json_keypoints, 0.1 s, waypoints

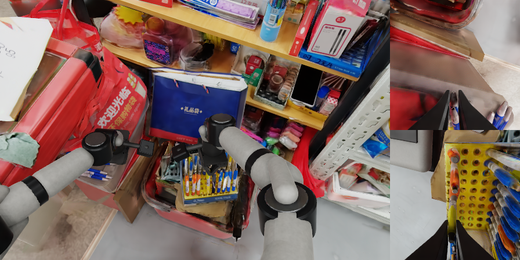R 465 -142 69, -34 -1 -94, 93 16 -34, 8. L 516 130 40, 4 1 -100, -100 8 -4, 10. Camera 101 -82 970, 49 -1 -87, 1 -100 2
{"right": {"points": [505.8, -140.9, 182.1, 452.0, -144.1, 74.0, 478.3, -139.6, 64.5]}, "left": {"points": [511.5, 129.6, 159.5, 501.7, 131.4, 39.0, 531.2, 129.1, 40.2]}}

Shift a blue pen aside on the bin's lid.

{"right": {"points": [502.8, -140.5, 173.4, 451.9, -143.4, 64.2, 471.9, -140.1, 56.9]}, "left": {"points": [505.4, 129.9, 160.1, 495.6, 131.9, 39.6, 524.7, 129.9, 40.8]}}
